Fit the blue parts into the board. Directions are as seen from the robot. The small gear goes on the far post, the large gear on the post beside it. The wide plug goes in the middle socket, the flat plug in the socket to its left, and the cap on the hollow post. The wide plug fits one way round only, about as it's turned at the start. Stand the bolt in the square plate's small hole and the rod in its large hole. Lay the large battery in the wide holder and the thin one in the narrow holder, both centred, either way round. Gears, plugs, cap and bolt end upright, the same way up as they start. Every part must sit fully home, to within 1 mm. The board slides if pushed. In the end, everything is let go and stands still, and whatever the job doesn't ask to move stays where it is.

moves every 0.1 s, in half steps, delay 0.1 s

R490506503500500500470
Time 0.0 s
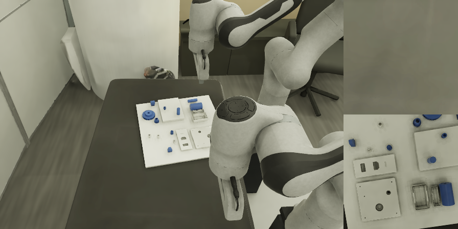C545 R524654460503600499496501600079e637566466 L531656337506600498498502600078e642566340

R483514507500500500470
R465528515501500502486
R450546521500500500507
R436564529
R427578536
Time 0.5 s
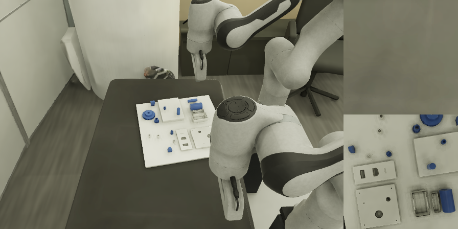C545 R521656461501600498497502600049e634565466 L531656337506600498498502600078e642566340

R429574535
R427578536505498494500
R427580536505498496500
R427582536
R427586536
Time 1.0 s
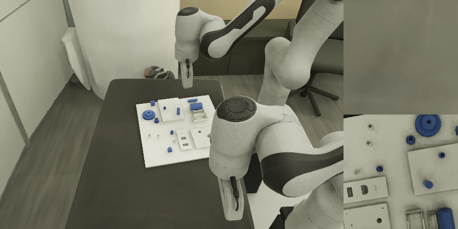C545 R510668465501600498498502600049e615561466 L531656337506600498498502600078e642566340

R428588538
R429588535
R431590535
R430592533504498499500
R432592532
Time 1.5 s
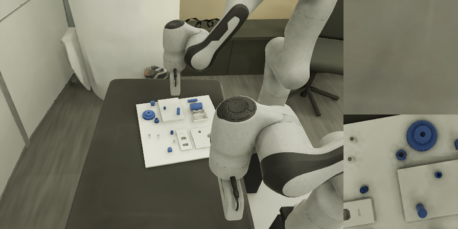C545 R500680470501600499498501600049e596561466 L531656337506600498498502600078e642566340

R434596532
R436598531
R438596529
R441590526
R448580522
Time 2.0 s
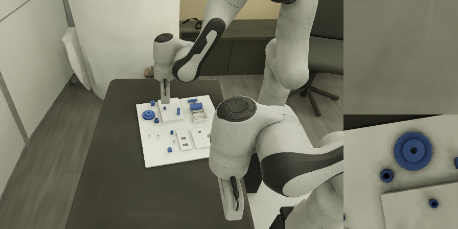C545 R489696475501600501497499600049e575566466 L531656337506600498498502600078e642566340

R455570517
R463558515
R472544510497500503500
R475536507
R481532506
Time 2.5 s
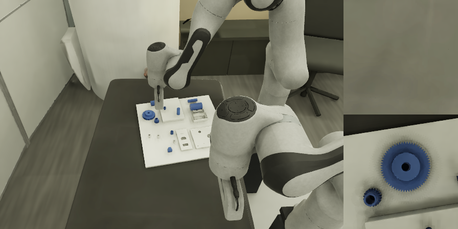C545 R484706477501600502497498600049e563572466 L531656337506600498498502600078e642566340

R483530505
R483530505
R482532503
R482534503
R484532503
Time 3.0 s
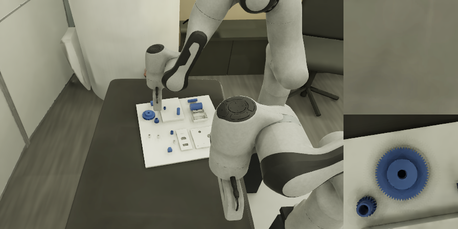C545 R482708479500600502497498600049e560574467 L531656337506600498498502600078e642566340

R486526502
R488520501
R492516500
R491514498
R493514498
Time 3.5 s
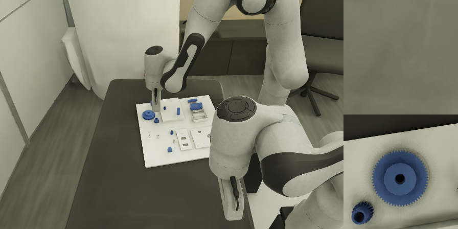C545 R480711479500600502497498600049e558575467 L531656337506600498498502600078e642566340

R494514500
R496512501
R498508501
hold
hold
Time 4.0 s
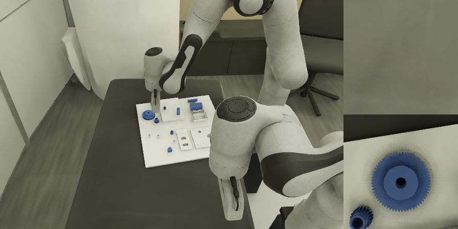C545 R480713479500600500497500600049e556577468 L531656337506600498498502600078e642566340

R499496498
R500494500
R502496499
R502496499
R502496499
R502496499
R504496499
R502496499
R502496499
R504496499
R504496499
R504496499
R504496499
R504496499
R504496499
R504498499
R504498499
R504500499
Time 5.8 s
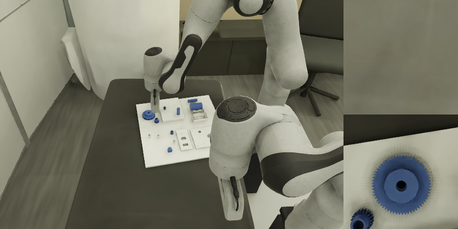C545 R479712479500600500497500600049e556577468 L531656337506600498498502600078e642566340

R504500499
R504500499
hold
R487512500
R471526500
R456542498
R446556499
R448558499
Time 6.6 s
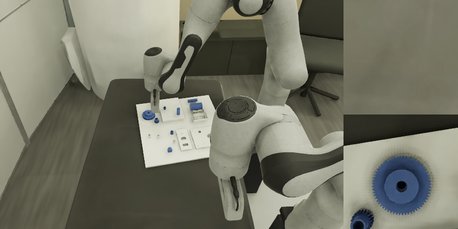C545 R478713479500600500497500600049e556577468 L531656337506600498498502600078e642566340

R450564500
R456560500
R458556500
R465546500
R469542501
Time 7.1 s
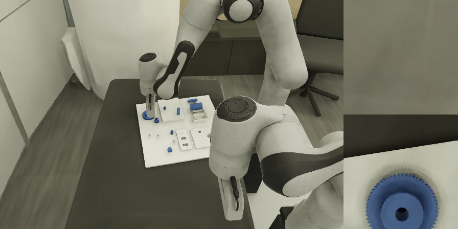C545 R474719479501600500497500600049e550582468 L531656337506600498498502600078e642566340

R471538500
R473538502
R475536501
R475536501
R475536501
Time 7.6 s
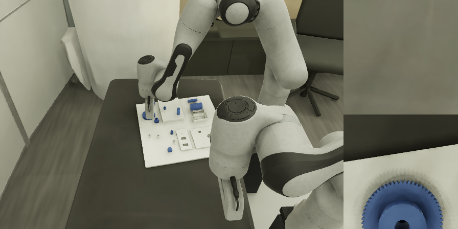C545 R473722479502600500497500600049e547584468 L531656337506600498498502600078e642566340

R475536501
R477534500
R477534500
R478532502
R478530502
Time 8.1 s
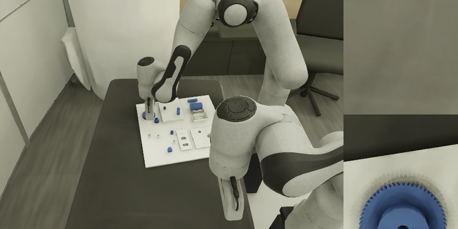C545 R473723478502600500497500600049e546586468 L531656337506600498498502600078e642566340

R478528502
R478526502
R478526502
R482524501
R486520502
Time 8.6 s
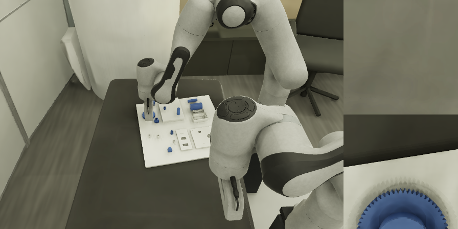C545 R471725478501600500497500600049e545587468 L531656337506600498498502600078e642566340

R492510502
R500500500
hold
hold
hold
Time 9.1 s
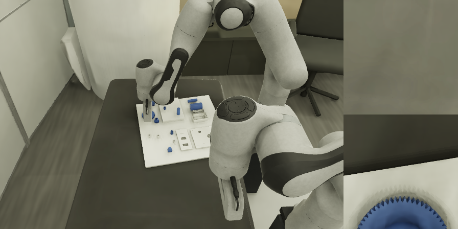C545 R470726479500600500497500600049e544588468 L531656337506600498498502600078e642566340

R502502499
R502506499
R502508499
R502510499
R502510499
R502510499
R502510499
R502510499
R502510499
R502510499
R502510499
R502510499
R502510499500500500479
R502510499500500500479
R504510499499500498489
R506512498
R506512498
R506512498
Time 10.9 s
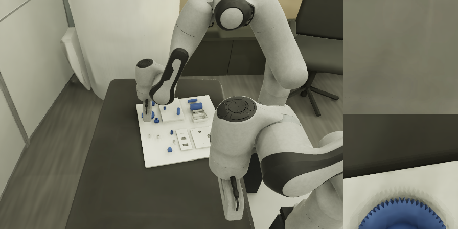C545 R470726479499600500497500600033e544588468 L531656337506600498498502600078e642566340

R506512498499500498506
R506512498
R506512498
R506512498
R506512498
R506512498
R506512498
R506512498
R506498498499500498490
R506486498
R514460490500496500490
R519436480499494502490
R535424456499492504490
R553416441500490506490
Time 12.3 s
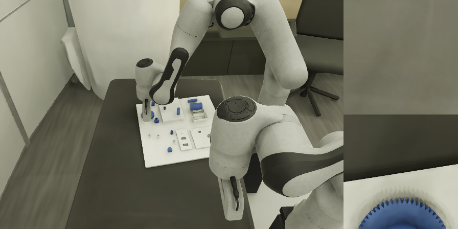C545 R469724477498600500496500600033e545587467 L531656337506600498498502600078e642566340

R569418430502490506490
R579430421502490506490
R582444417502492508490
R584454417502494508490
R572464439502496506490
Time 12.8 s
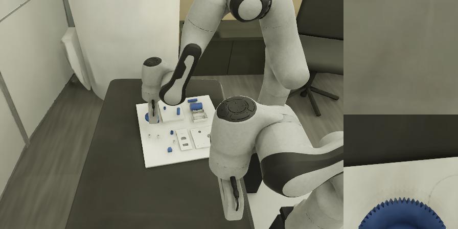C545 R476716464494600499490501599033e553579463 L531656337506600498498502600078e642566340

R567472445502496506490
R561474451502496506490
R557476454502496506490
R553478455
R546476466
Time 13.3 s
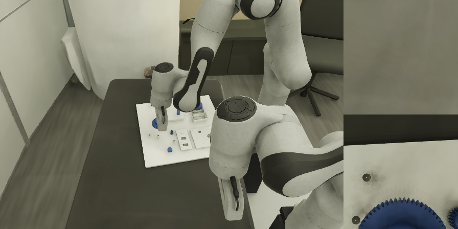C545 R484715453491600498486501599033e558576459 L531656337506600498498502600078e642566340

R540478472501498504490
R535478477
R534478482
R534480482501498504490
R534480482
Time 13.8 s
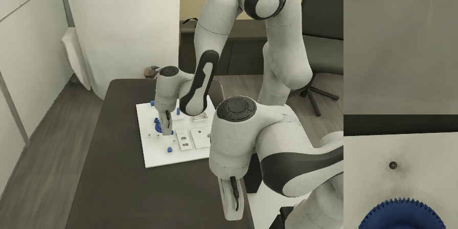C545 R487715448489599497484501599033e559575457 L531656337506600498498502600078e642566340

R534480480
R534478482503498503490
R529478485
R527476492
R523476500
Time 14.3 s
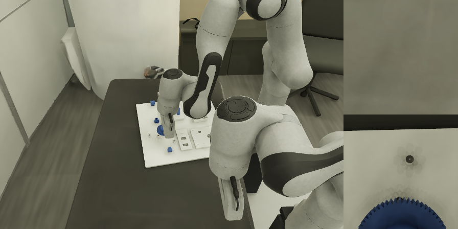C545 R489716445488599497483501599033e559575456 L531656337506600498498502600078e642566340

R522476504
R520476505
R521476502
R519478501
R515482500
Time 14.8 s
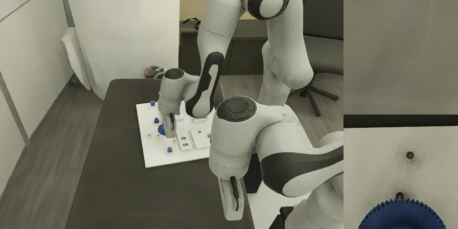C545 R491714445488599498483500599033e561574456 L531656337506600498498502600078e642566340

R508488500
R502496499
hold
R496506501
R496508501
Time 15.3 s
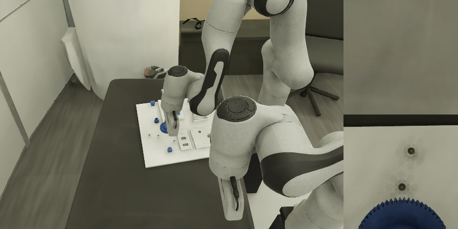C545 R493712445487599498483499599033e564572456 L531656337506600498498502600078e642566340

R496508499
R496508499
R496508499
R496508499
R496506499
R496506499
R494504500
R494504500
R496502499
hold
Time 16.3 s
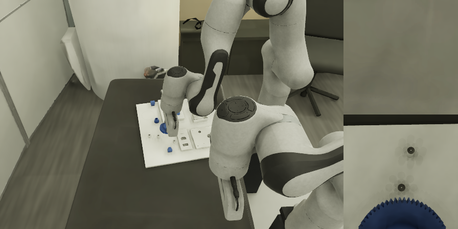C545 R493712445487599498483499599033e563572456 L531656337506600498498502600078e642566340

hold
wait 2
R489504497
R476510495498500501490
R463520494
R456530492
